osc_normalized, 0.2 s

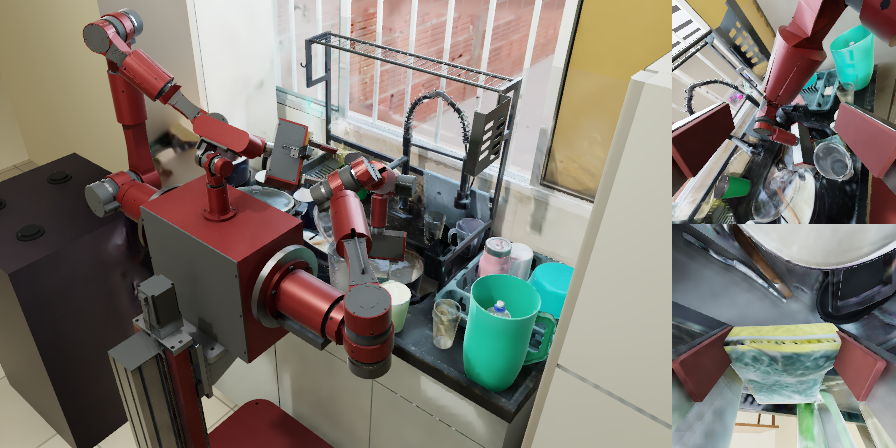R 458 -77 19, -23 -15 -96, 51 -86 1, 72. L 329 -17 422, 65 -68 -34, -72 -41 -56, 85. Camera -634 -850 1125, 63 53 -56, 64 -76 0

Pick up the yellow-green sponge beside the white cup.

[0.063, 0.030, 0.015, 0.016, -0.014, 0.011, -0.41, 0.000, 0.000, 0.000, 0.000, 0.000, 0.000, -0.84]
